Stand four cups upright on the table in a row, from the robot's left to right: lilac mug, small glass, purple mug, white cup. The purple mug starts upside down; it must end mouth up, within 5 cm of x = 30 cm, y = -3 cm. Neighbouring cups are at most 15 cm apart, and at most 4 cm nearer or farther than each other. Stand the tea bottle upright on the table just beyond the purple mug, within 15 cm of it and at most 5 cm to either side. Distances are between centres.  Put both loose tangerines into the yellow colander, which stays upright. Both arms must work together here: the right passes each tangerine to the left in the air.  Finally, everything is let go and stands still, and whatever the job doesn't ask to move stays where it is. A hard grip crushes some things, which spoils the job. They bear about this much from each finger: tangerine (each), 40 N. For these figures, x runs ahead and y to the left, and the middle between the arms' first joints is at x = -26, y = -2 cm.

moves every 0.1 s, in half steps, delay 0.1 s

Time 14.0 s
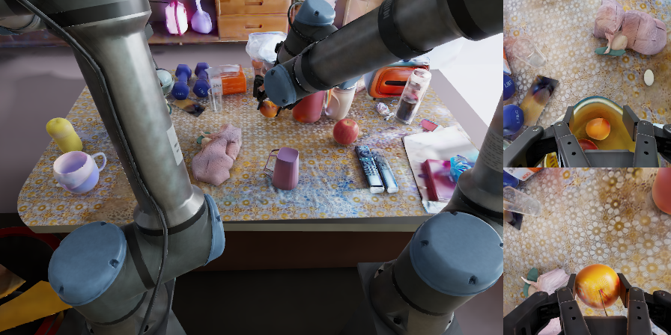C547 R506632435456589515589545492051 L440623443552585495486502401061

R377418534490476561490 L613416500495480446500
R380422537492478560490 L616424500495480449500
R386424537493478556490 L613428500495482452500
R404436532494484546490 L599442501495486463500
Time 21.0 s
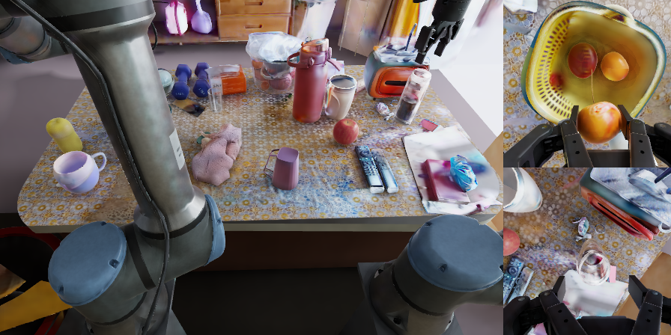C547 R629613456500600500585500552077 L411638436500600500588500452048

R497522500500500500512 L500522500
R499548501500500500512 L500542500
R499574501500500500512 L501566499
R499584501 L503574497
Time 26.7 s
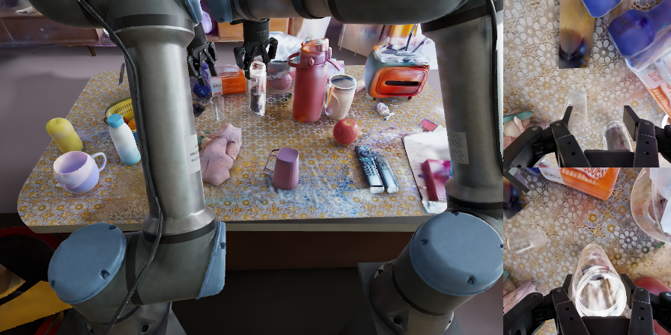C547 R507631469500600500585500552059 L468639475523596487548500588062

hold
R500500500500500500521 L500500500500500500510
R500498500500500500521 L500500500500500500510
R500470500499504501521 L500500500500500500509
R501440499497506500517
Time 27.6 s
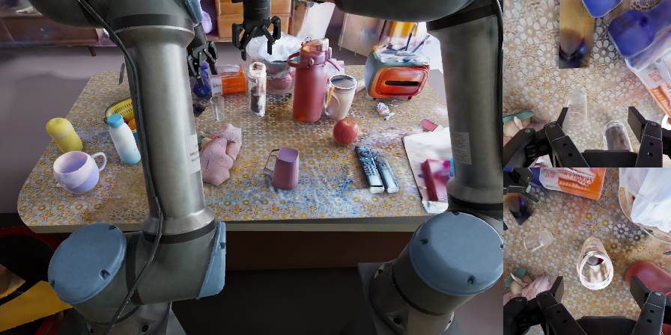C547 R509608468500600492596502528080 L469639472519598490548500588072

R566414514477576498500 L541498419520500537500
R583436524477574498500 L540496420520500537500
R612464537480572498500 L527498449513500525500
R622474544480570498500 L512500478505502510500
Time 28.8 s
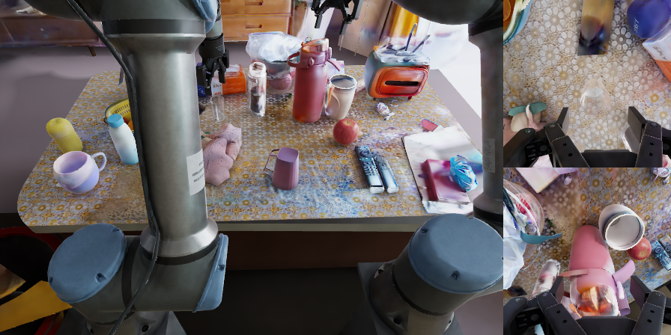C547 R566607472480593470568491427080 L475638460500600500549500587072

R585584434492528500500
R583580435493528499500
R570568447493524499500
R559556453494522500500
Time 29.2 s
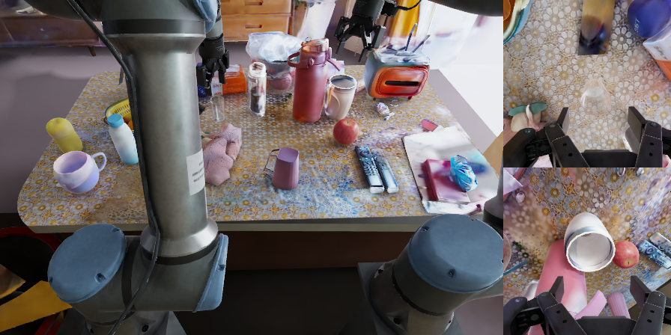C547 R580622462476592470555487417080 L475638460500600500549500587072

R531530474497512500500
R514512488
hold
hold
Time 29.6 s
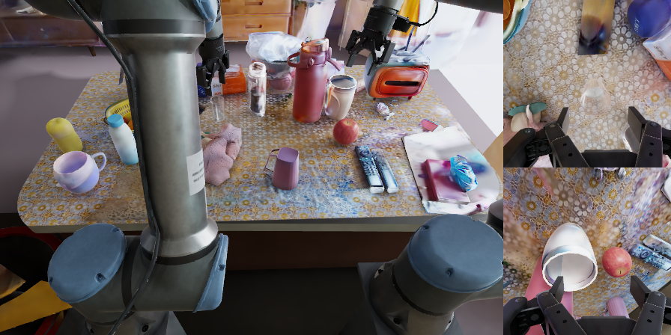C547 R583624459474592470551486415080 L475638460500600500549500587072

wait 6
R495520493500500500462 L500522500
R491538486500500500462 L500542500
R485560481500500500462 L500564497
R481564480500500500478 L500570497
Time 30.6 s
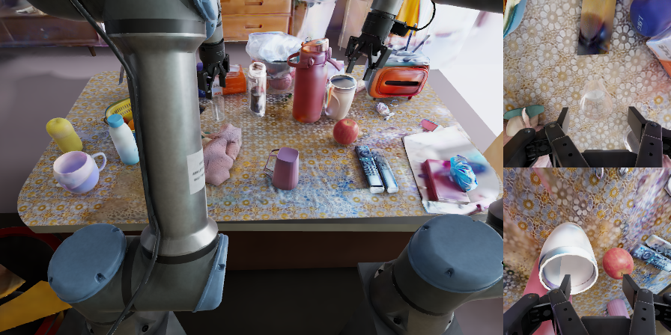C547 R581631457474592470551486415045 L475646460500600500549500587072

R482560481500500500495 L500564500
R485550484 L500554500
R494528492 L500530500
R497514494 L500514500
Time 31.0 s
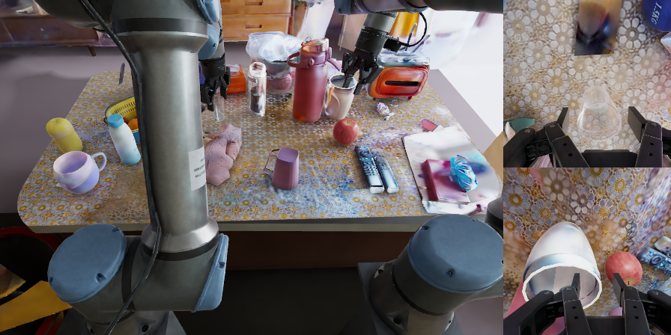C547 R579639455474592470551487415042 L475654460500600500549500587072

R500504500
R500504500
hold
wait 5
R500500500500500500460 L500500500500500500460
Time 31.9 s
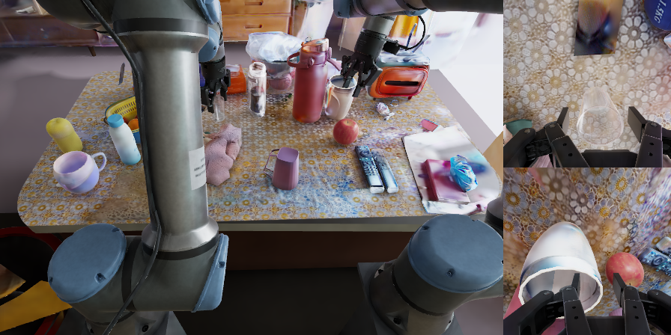C547 R579639455474592470551486415042 L475654460500600500549500587072

R500500500500500500460 L500500500500500500460
R500500500500500500460 L500500500500500500460
R500500500500500500474 L500500500500500500460
R500500500500500500491 L500500500500500500460
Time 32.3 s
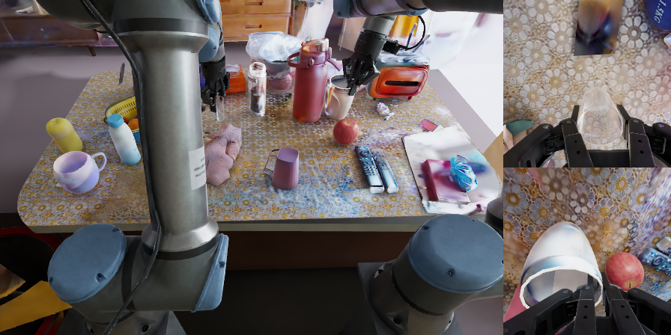C547 R579639455474592470551486415008 L475654460500600500549500587046

R500500500500500500493 L500500500500500500460
R500500500500500500493 L500500500500500500460
R524482495500506500493 L506478487500504500490
R545466489500510500493 L514456475500508500490
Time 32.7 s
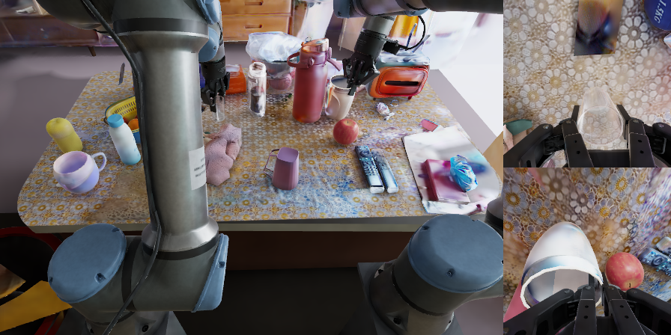C547 R580639454474592470551486415008 L475654460500600499549500587046

R568444467500532500493 L528446455500516500490
R568434449501546501493 L535458443500520500490
R567430415501574501493 L537490439500522500490
R560432398503586500493 L531512445503520500490
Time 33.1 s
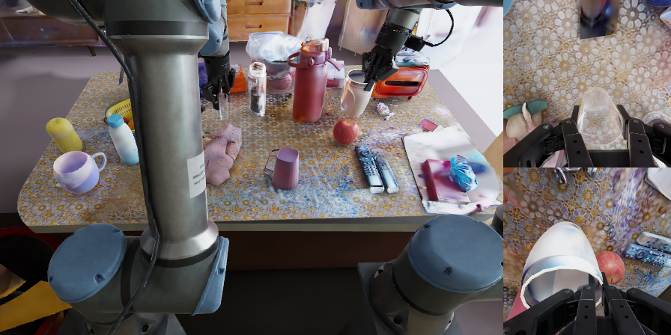C547 R593627443465592480520486403008 L481648450500600499559501580046

R538436389500588500493 L518530468503512500490
R518436397500576500493 L509532484500506500490
R470442411500554500493 L501528499
R438446422501540499493 L500526497
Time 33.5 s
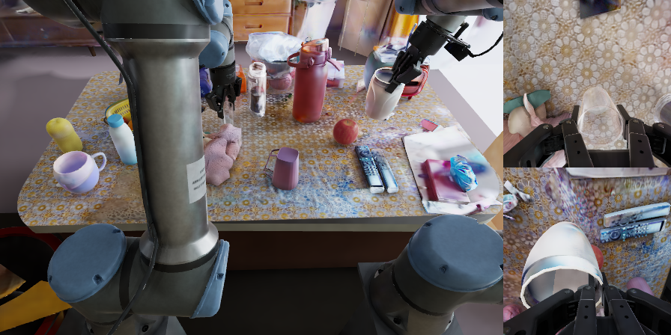C547 R594617425460592496476486404008 L483653447500600499563500578046

R392450437501518499493 L500514500
R373452444501510501493 L500506500
R361464460
R364476468
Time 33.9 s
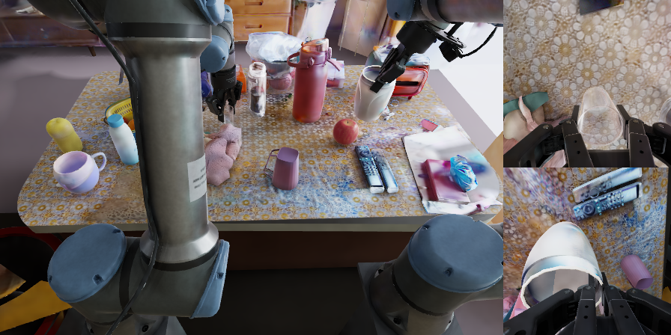C547 R575610417460592499470486406008 L483654447500600499563501578046

R368506497
R373526512501502499493
R377556540
R381570551
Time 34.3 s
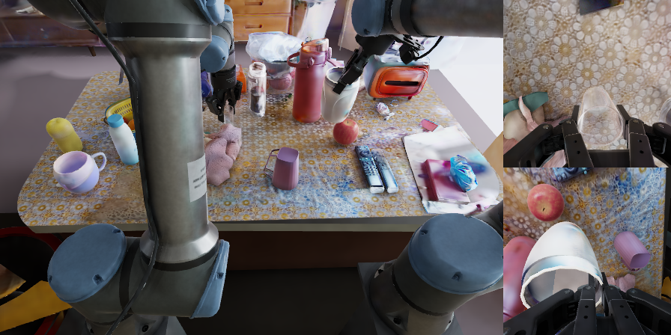C547 R549615419460592500469487406008 L483654447500600499563501578046

R391584558
R399584554
R423578541
R441570533500502500493
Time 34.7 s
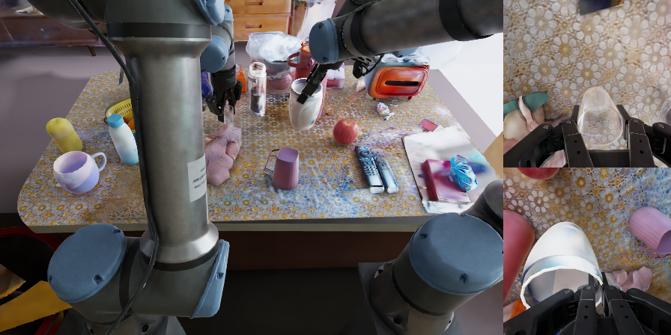C547 R532630428460592500469487406008 L483654447500600499563501578046

R471556517
R486550506
R499534499
R500524500
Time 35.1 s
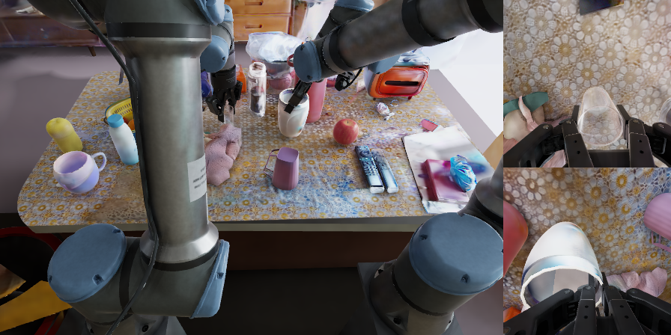C547 R529637430460592500468487406008 L483654447500600499563501578046

R500510500
R500506500
hold
hold
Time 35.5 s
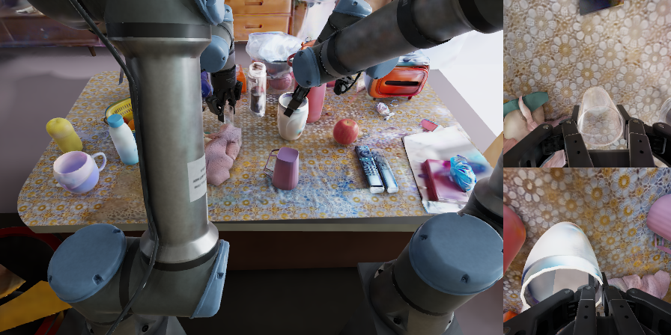C547 R529639430460592500468487406008 L483654447500600499563501578046

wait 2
R500498500500500500540 L500500500500500500519
R500498500500500500540 L500500500500500500519
R511472494500500497540 L500470500500500500519
R519446488501500496540 L499438501500500500514
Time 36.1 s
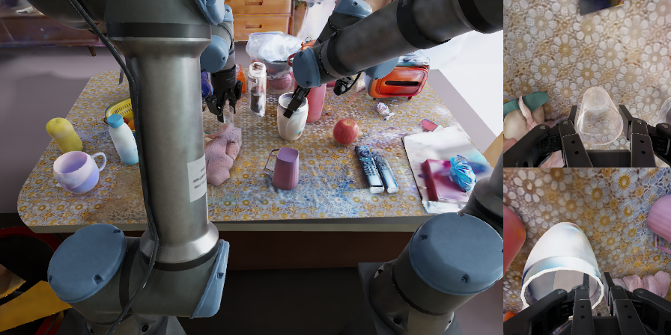C547 R530637429461592500468487406040 L483651446500600499563501578064

R521424462501502487540 L488404495499498501500
R516426441499502480540 L475396488496496504500
R498450401498504469530 L447406469495496506500
R487476380498504463517 L427422455494496503500
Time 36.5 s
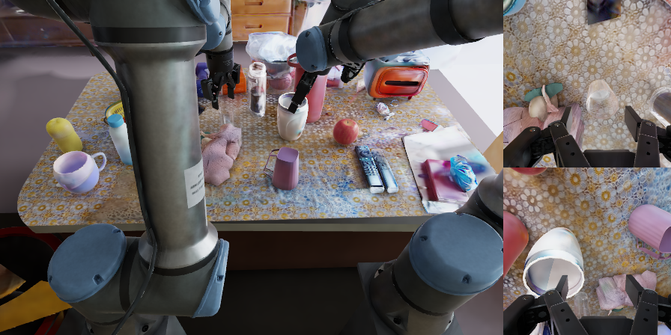C547 R532626417475597500465491407086 L478634443498600497561504579065

R475510364500504462500 L400446434496496502500
R474526368500504465500 L387460425
R476536386500502470500 L378470417
R478532405499502475500 L378472417499498501500
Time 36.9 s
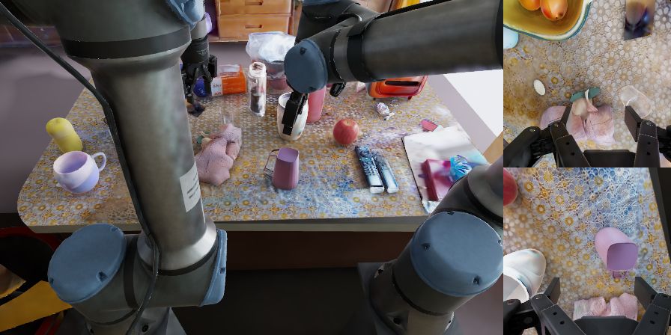C547 R527629396494600500462498408088 L461628431498600495560505580065

R488518448499502486500 L380470415
R495508476 L380472415497498503500
L380470415
L380472415496498502500
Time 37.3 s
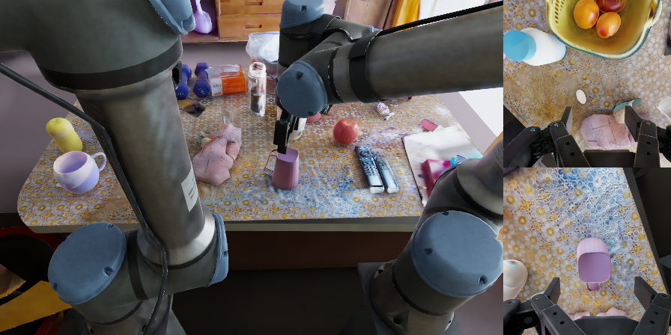C547 R526632390500600500461500408088 L436622414496600494560507580065

L380470415
L380472415496498502500
L380476415
L381480417496496504500
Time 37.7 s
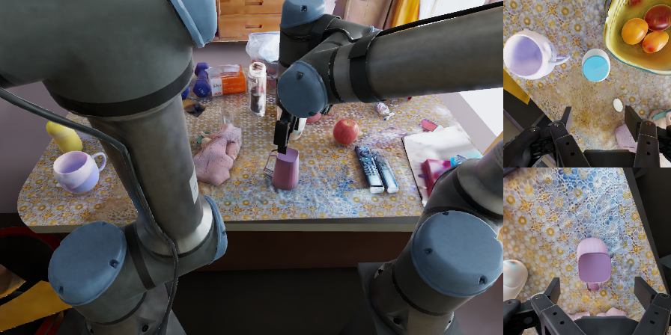C547 R526632390500600500461500408088 L415617399495600492559509580065

L383502421492494506500
L387522425486490509500
L395552434481488512500
L402568441477486514500
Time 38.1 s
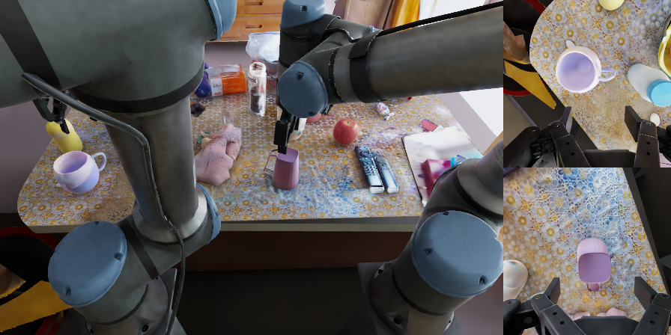C547 R526632390500600500461500408088 L397619387491598485554517582065

L418574453478486512500
L430566461481486512500
L461538478490492508500
L484518491494496503500
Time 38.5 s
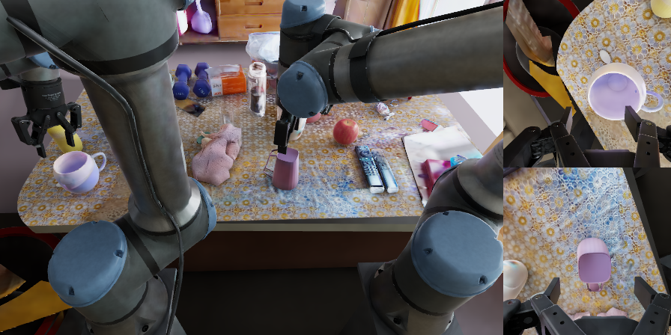C547 R526632390500600500461500408088 L385631380485595473546531583065

hold
hold
hold
hold
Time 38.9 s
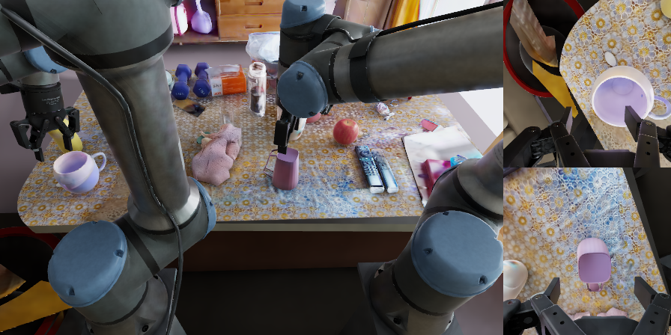C547 R526632390500600500461500408088 L385631380485595472546531583065

R503524500500498500495 L495520493500500500477
R504548498500496500495 L494540486500500500477
R506574497500496500495 L490562478500500500478
R504582498 L492568476500500500493
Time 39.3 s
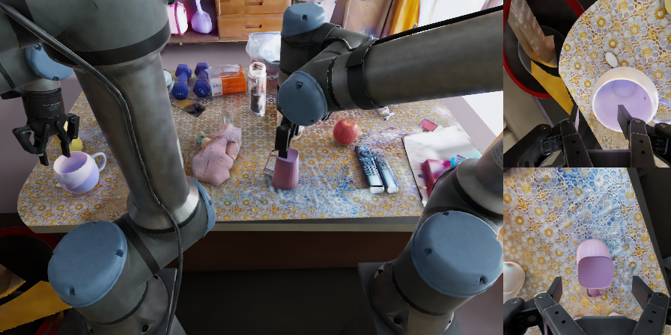C547 R527640389500600500463500407083 L384638378485595473546531583042

R503576500 L490564478
R501566501 L492554482
R500536500 L495530490
R500518500 L500514494
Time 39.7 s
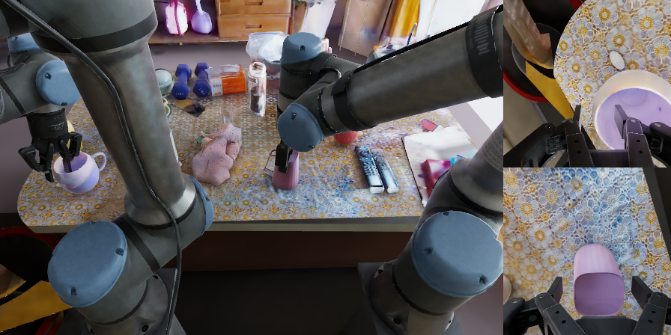C547 R527650389500600500463500407083 L382646375485595473546531583042

hold
hold
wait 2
R500500500500500500460 L499500499500500500460
R500498500500500500460 L500498500500500500460
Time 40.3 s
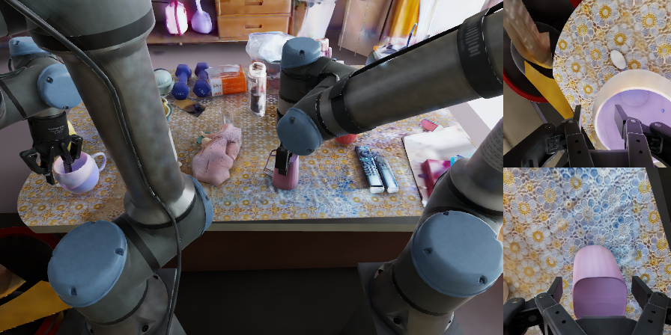C547 R527650389500600500463500407083 L383647375485595472546531583041

R500498500500500500460 L500498500500500500460
R500498500500500500460 L500498500500500500474
R499498499500500500460 L499500501500500500489
R499498499500500500460 L499500501500500500494
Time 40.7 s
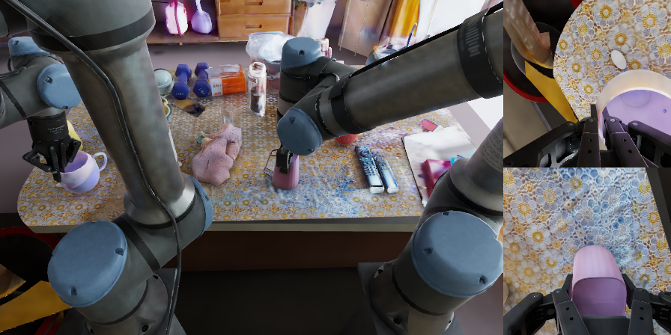C547 R527650389500600500463500407059 L382646375485595472546531583006

R500500500500500500460 L500500500500500500494
L500500500500500500494
R499480501503498506490 L510472498
R497460503509496511490 L520444496
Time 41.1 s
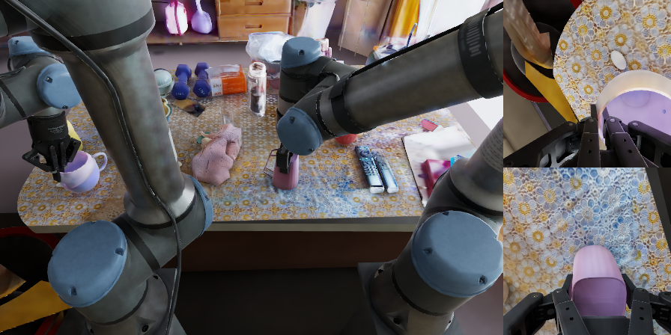C547 R527648390498600501463501407059 L383644375485595472546532583006

R496446504520492523490 L541406494
R495450506526490531490 L556394492
R489456509536486544490 L579382488
R484458515541484550490 L590384484
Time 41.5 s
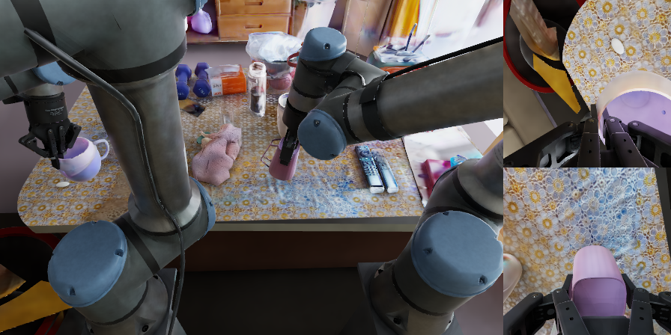C547 R525639391477596518469510406059 L394625373485595472546532583006

R473446527545482554490 L599392495
R462428539544482553490 L598402508
R450406552544482553490 L600422539
R443396559544482553490 L601436559
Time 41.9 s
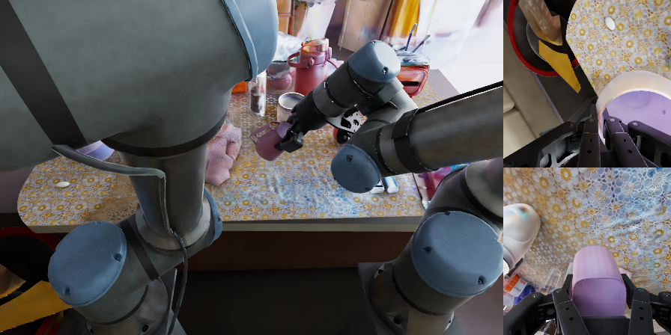C547 R519628397448577536473525407059 L410610374485595472546532583006

R439392564544482556490 L603456588
R438394563545482554490 L604464600
R445402558542482552490 L603474610
R447408555541484550490 L602478608
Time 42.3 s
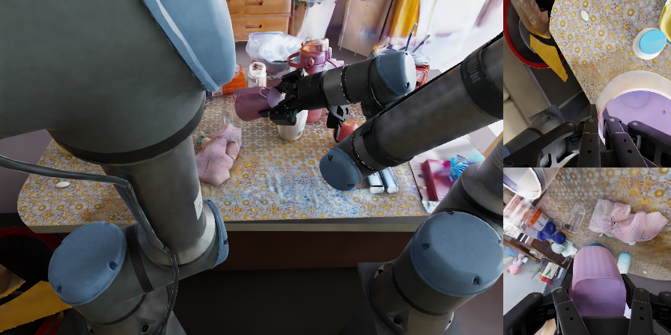C547 R508608409422542546472541413059 L428603391485595472546531583006

R458426546533486544490 L590502606
R464440537529488537490 L580522605
R480468519515494519490 L559560602
R492488509506498508490 L547580602
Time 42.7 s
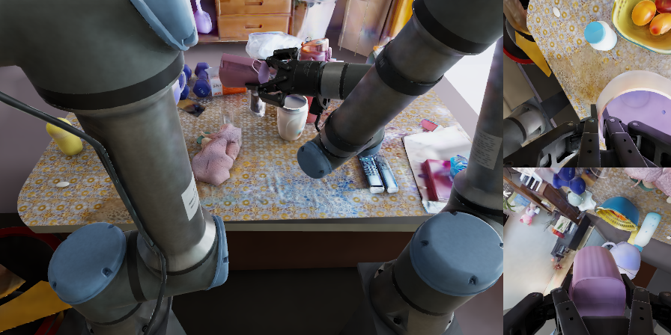C547 R501596416412514545467549420059 L444608412485595472546532583006

L536604597
L535608599
L529612591
L525610585
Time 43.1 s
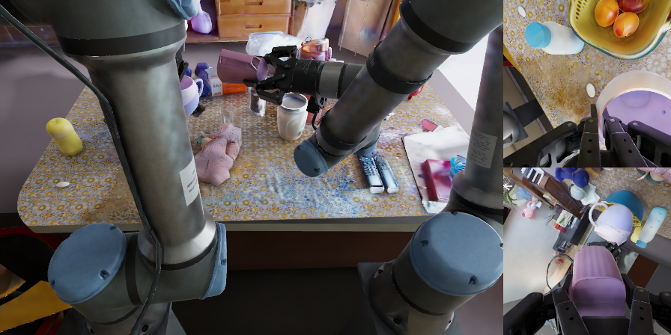C547 R501596416412514545467549420059 L449627429485595472546532583006

L519598563
L516588547
L508564524
L505552513
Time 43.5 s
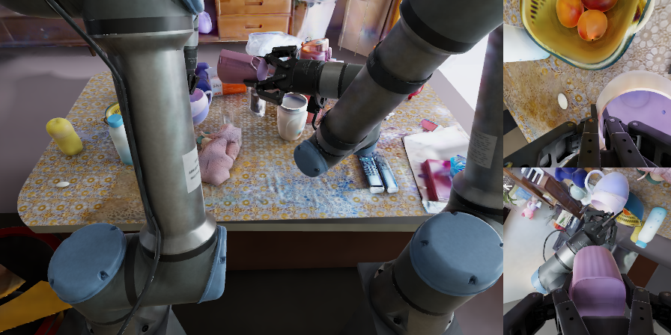C547 R501596416412514545467549419059 L452642437485595472546531583006

L501532501
L501526499
L501514499
L500508500
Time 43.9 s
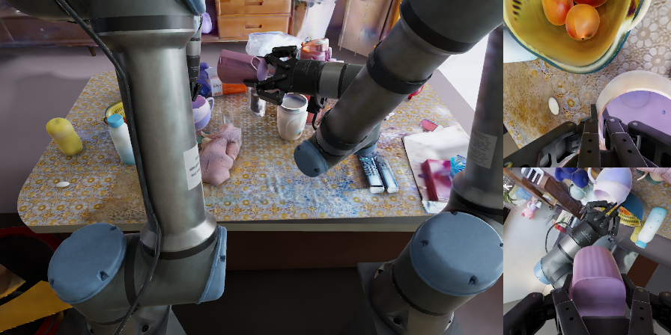C547 R501596416412514545467549419059 L452646437485595473546531583006

hold
hold
hold
L500500500500500500540
L500500500500500500540
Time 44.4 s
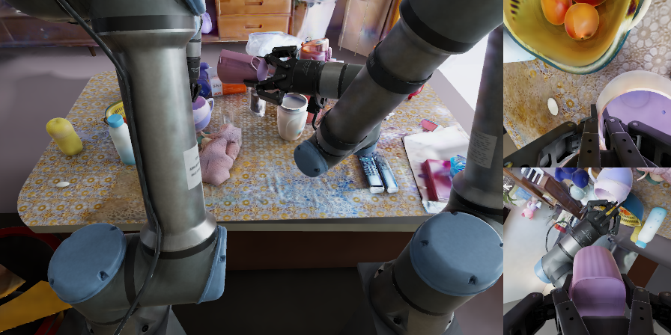C547 R501596416412514545467549419059 L452646437485595472546531583012

L507472507500500497540
L512446514498500493540
L525416514499500480540
L532408510498502469540
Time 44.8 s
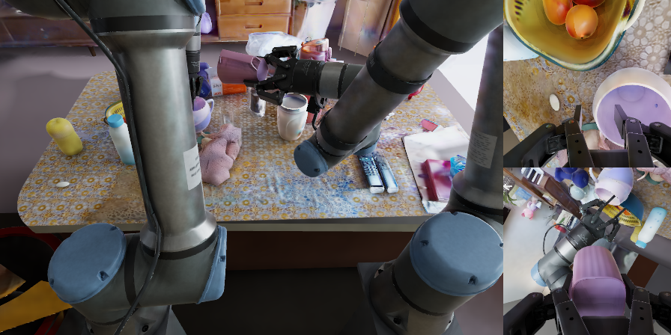C547 R501596416412514545467549419059 L454639439489595471547530583053

L544408494496502451534
L552414485494504441522
L558420472492504431510
L559422470494504430500
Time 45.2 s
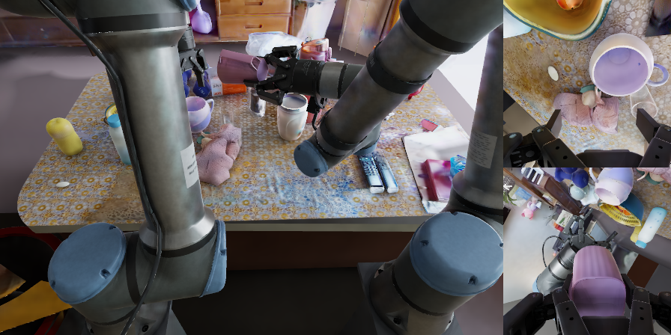C547 R501596416412514545467549419059 L463623436521592468557515581088

L558426469494504427500
L557430470494502427500
L547442475492504428500
L539452478492504428500
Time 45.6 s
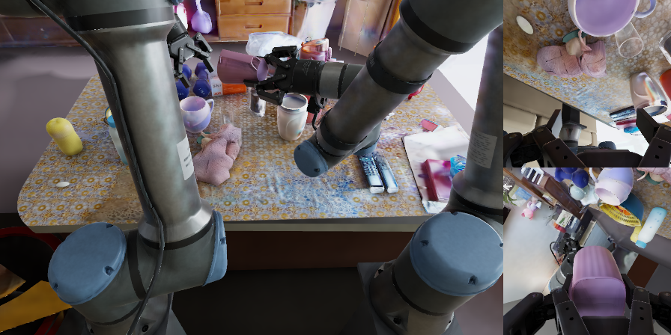C547 R501596416412514545467549419059 L474611430559572463560492580088

L528464484492504428500
L523468486492502428500
L521474489492502428500
L521474489494504427500
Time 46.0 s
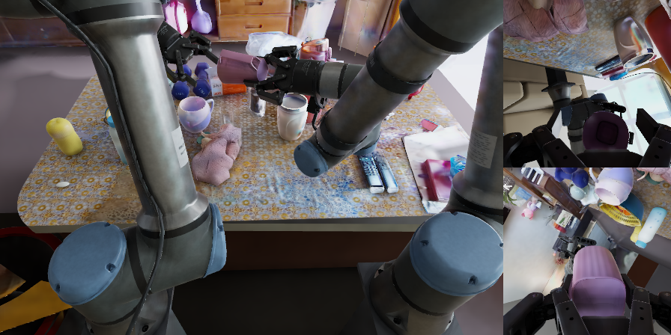C547 R501596416412514545467549419059 L478605427583537458553470579088

L518474489492504428500
L518474489492504431500
L514478491493502442500
L512484492496502451500
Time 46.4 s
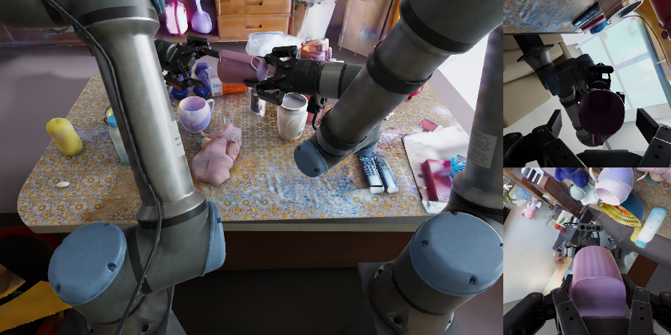C547 R501596416412514545467549419059 L482600425589493456536453580088

L507492495497500473500
L504496498499500489500
hold
hold
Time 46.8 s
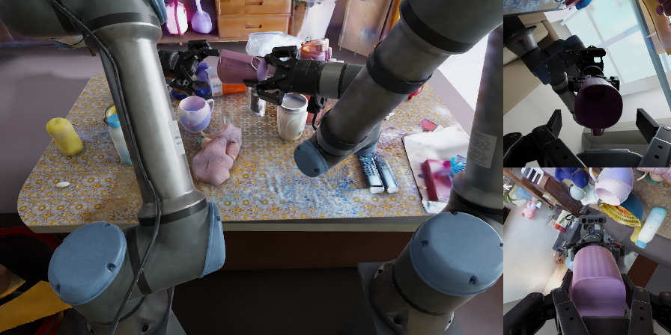C547 R501596416412514545467549419059 L483599425588485456532451581088

hold
L517492491
L533486481
L552484472
L557484470
L553488475
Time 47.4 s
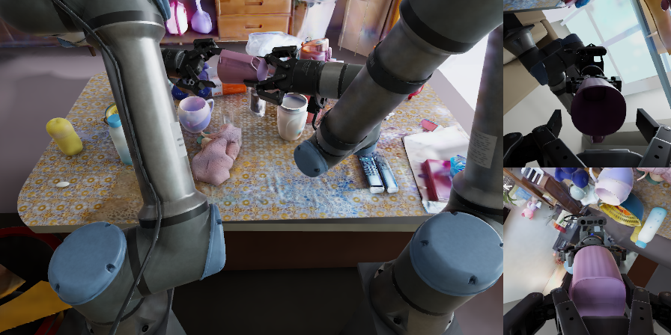C547 R501596416412514545467549419059 L490597421589486456532450581088

L543490479
L524496489
L511498494
hold
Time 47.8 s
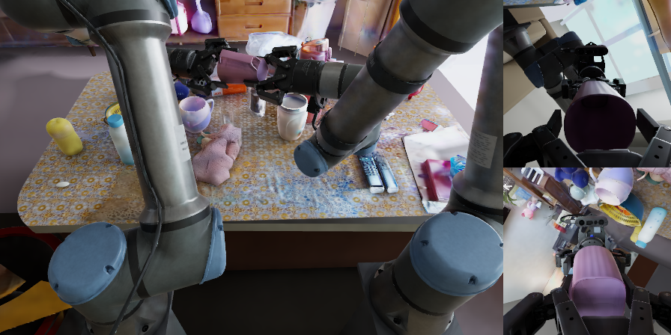C547 R501596416412514545467549419059 L495596419589486456532450581088

hold
L501500499500500500460
L499500499500500500460
L500500500500500500460
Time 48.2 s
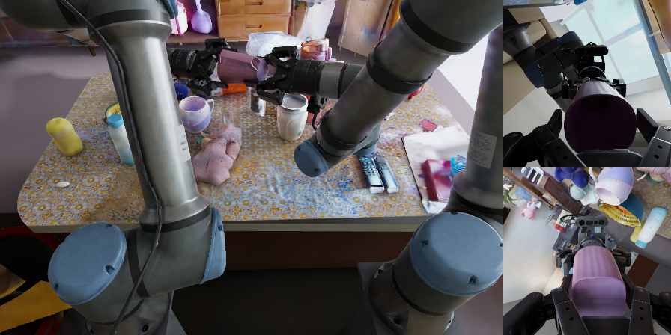C547 R501596416412514545467549419059 L495596419589486456532450581073

L500500500500500500460
L500500500500500500460
L500500500500500500460
R500500500500500500524
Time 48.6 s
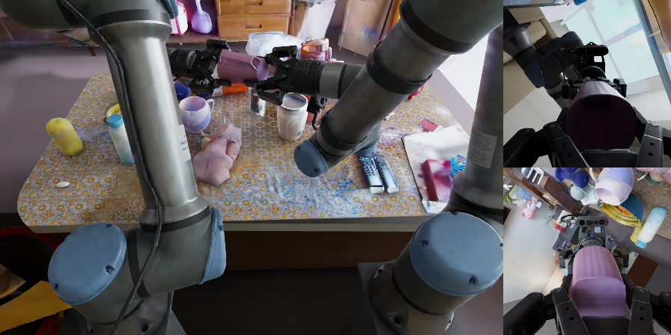C547 R501596416412514545467549419059 L495596419589486456532450581073

R500500500500500500524 L499500501
R528496487501500499524
R555490475500500497520
R593472466498500493505 L492506509505500510490
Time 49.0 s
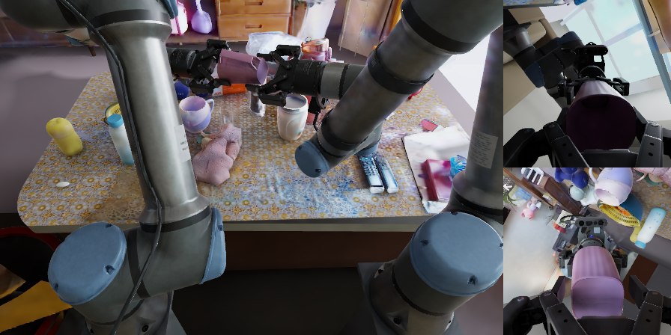C547 R507595413412515545468549419082 L495596419589486456533450580072

R607456468494500489500 L484512518507500519490
R622436481492500485500 L483520528515498538490
R624426491492500482500 L486524530519496547490
R622418505494500483500 L495528533526496561490
